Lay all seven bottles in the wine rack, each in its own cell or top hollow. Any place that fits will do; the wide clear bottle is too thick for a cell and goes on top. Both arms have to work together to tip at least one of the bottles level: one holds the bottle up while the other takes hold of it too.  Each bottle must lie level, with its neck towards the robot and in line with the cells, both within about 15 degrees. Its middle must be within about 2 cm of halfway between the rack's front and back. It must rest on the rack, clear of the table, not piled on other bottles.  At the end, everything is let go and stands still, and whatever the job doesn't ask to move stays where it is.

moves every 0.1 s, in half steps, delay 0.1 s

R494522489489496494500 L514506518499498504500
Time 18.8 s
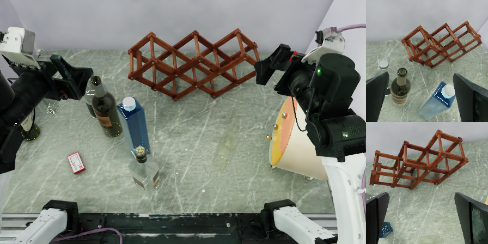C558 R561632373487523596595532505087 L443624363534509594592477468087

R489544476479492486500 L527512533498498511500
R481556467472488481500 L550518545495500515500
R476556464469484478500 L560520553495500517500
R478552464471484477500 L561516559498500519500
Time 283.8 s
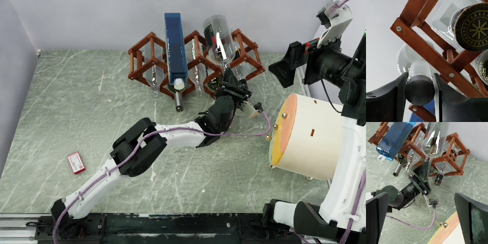C558 R565624372454532583588501548086 L546688416535491593488598514032

L498498500500500500494
L498498500500500500494
L500492498500500500494
L497486496498500500504
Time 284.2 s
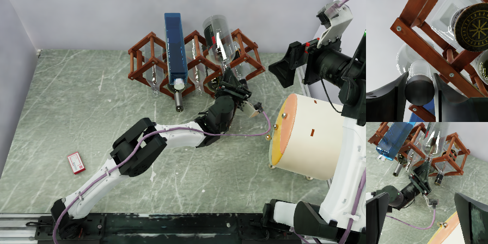C558 R565624372454532583588501548086 L546688416535491593488598514031

L495482495
L493478493496500499500
L492476491
L490474490494498499500
L490474490494498499500
L492474489
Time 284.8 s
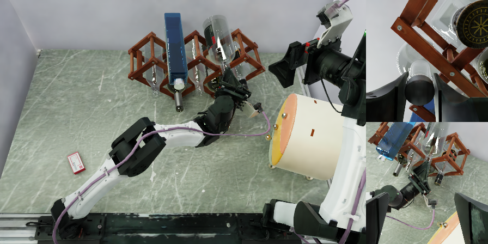C558 R565624372454532583588501548086 L546687415536492593488598513031

L492476489
L492478491
L492478491
L494478491
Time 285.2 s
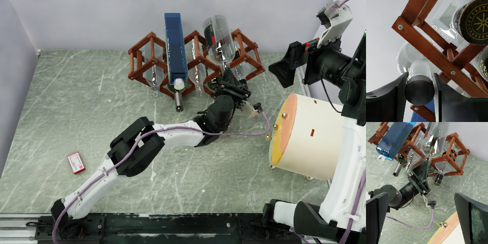C558 R565624372454532583588501548086 L546687415536493593488599512031

L494478491
L495480493
L495482493
L495484495
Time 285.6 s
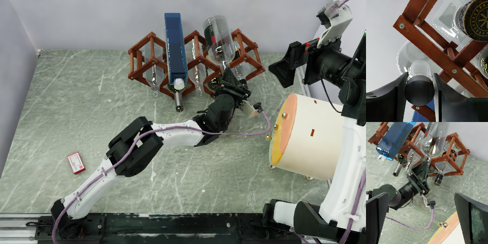C558 R565624372454532583588501548086 L545686415536495593487599510031

L495486497
L495488497
L498488498
L498490498
L498490498
L498490498
L498490498
L498490498
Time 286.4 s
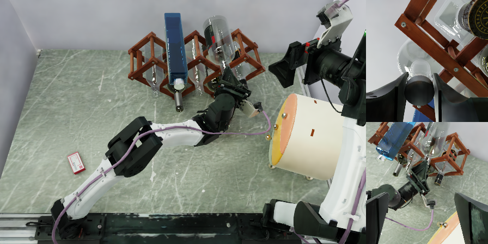C558 R565624372454532583588501548086 L545685414536495593487599510031

L498492498
L500492500
L500492500
L500494500
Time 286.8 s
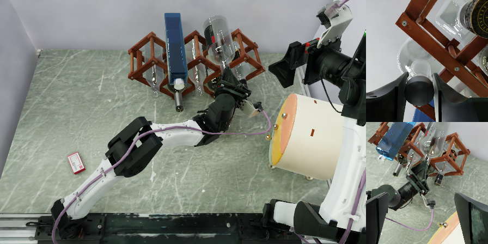C558 R565624372454532583588501548086 L545685414535495593488599510031

L500494500
L500494500
L502496500
L502496500
L502496502
L502496502
L502496500
L502496502
L502496500
L502496500
L502496502500502500535
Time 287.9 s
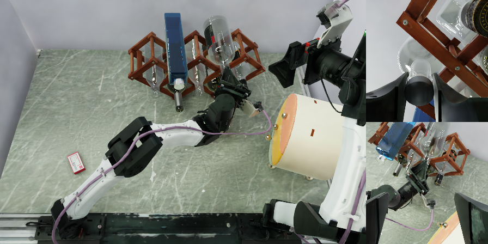C558 R565624372454532583588501548086 L544685414535495594488599510031

L502496500500502500535
L502500502500502500529
L503514504
L505522505495502505500
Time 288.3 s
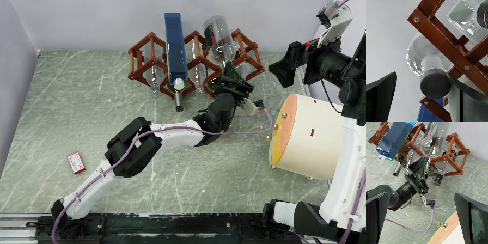C558 R565624372454532583588501548086 L544681413534491594490599512066

L505522505495502505500
L503522505495502505500
L503520505497502505500
L503518505
L503518505
L505518503
L505518503
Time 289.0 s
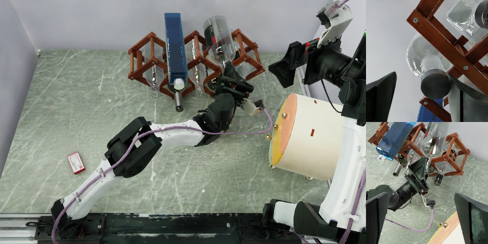C558 R565624372454532583588501548086 L544682413534492594490599512066

L504516501
L502516502
L502514502
L500512502
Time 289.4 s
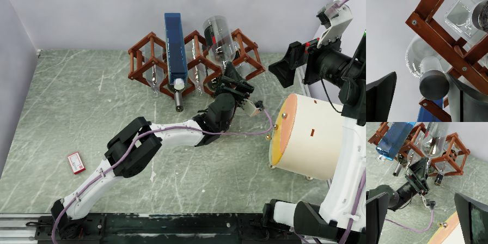C558 R565624372454532583588501548086 L545682413535493593489599512066

L500512502
L500512502
L500510500
L500510500
L500510502
L500510500
L500508500
L500506500
hold
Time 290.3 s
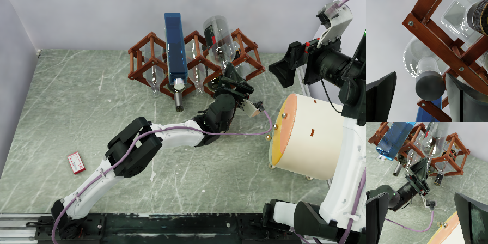C558 R565624372454532583588501548086 L545683414535493593488599511066

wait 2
L496506489
L491510475
L485516454
L477508435
L484476440504500491500
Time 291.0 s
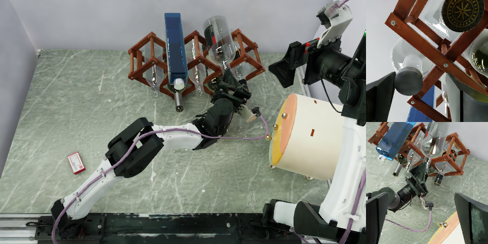C558 R565624372454532583588501548086 L544691412536497593484598509066

L485450436506498489500
L486444440506498489500
L477442445505496487500
L474436452507496486500
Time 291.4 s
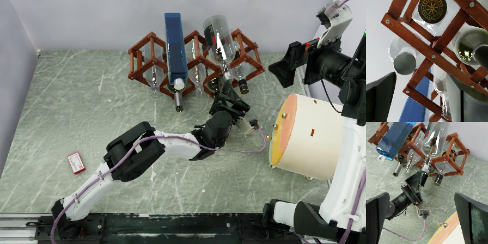C558 R565624372454532583588501548086 L543695403537500593482598508067

L477428466509496484500
L478428472509496484500
L478432474509496484500
L478434472507496486500
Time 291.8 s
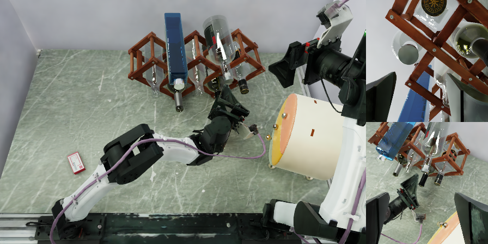C558 R565624372454532583588501548086 L542694399537499593483598508067

L480436469507496486500
L481434467507496486500
L482434469507496486500
L482436473507496486500
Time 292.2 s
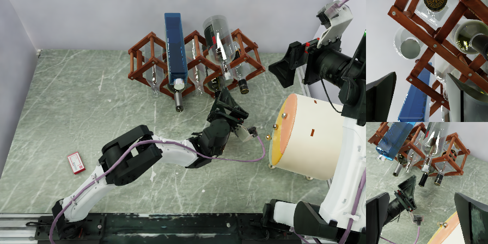C558 R565624372454532583588501548086 L541694397537499593483598508067

L482438481507496486500
L483440487508496488500
L484442489506498489500
L484442489506498489500
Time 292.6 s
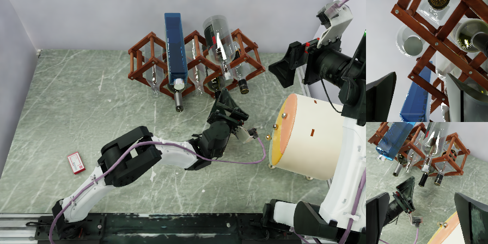C558 R565624372454532583588501548086 L541693395536498593484598508067

L484442489506498489500
L488444490506498489500
L493458493506498491500
L499484494
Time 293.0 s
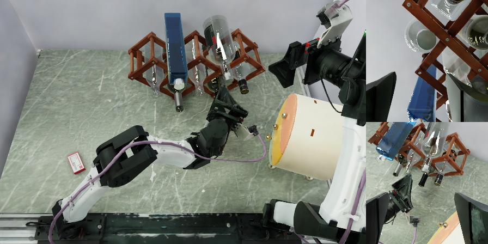C558 R565624372454532583588501548086 L539686394536494593488599510067

L502508498
L502518502499500506500
L502518502497500507500
L502516502
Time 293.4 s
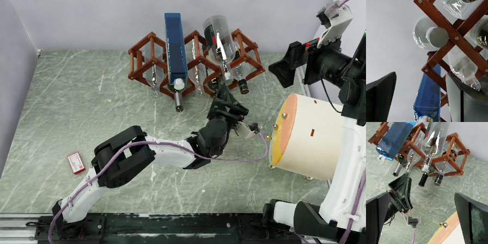C558 R565624372454532583588501548086 L539683393535492593491599512067

L502516502
L502516502
L502516502
L502514502
L502514502
L502514502
L502510502
